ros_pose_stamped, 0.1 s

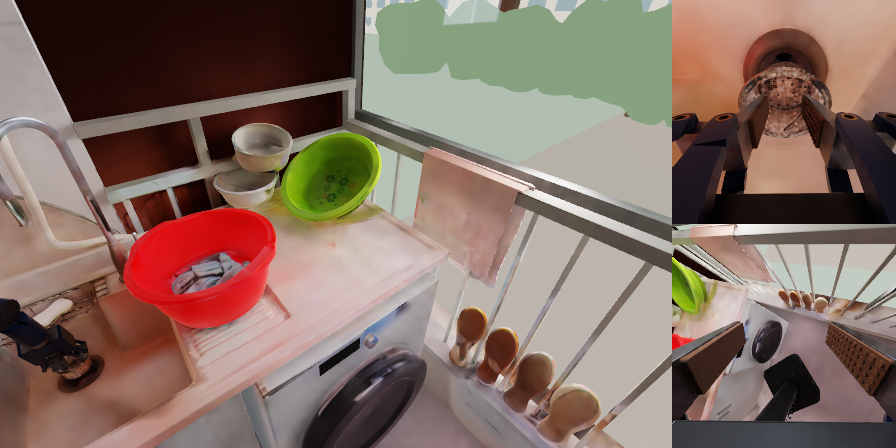R 246 -505 617, 55 1 -84, -51 -79 -35, 75. L 511 730 53, 27 20 -94, -59 80 1, 35. Base. Camera 15 -1 868, 81 1 -58, 0 -100 -1
right_pose: {position: {x: 0.2464, y: -0.5050, z: 0.6174}, orientation: {x: -0.906, y: 0.311, z: -0.269, w: 0.101}}
right_gripper: {position: 0.0754}
left_pose: {position: {x: 0.5109, y: 0.7296, z: 0.0528}, orientation: {x: -0.307, y: 0.936, z: 0.056, w: 0.161}}
left_gripper: {position: 0.0346}
base: {forward: 0.0000, left: 0.0000, turn_left: 0.000}

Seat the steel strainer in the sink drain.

right_pose: {position: {x: 0.2465, y: -0.5051, z: 0.6177}, orientation: {x: -0.906, y: 0.312, z: -0.269, w: 0.101}}
left_pose: {position: {x: 0.5141, y: 0.7311, z: 0.0420}, orientation: {x: -0.307, y: 0.937, z: 0.056, w: 0.161}}
left_gripper: {position: 0.0461}
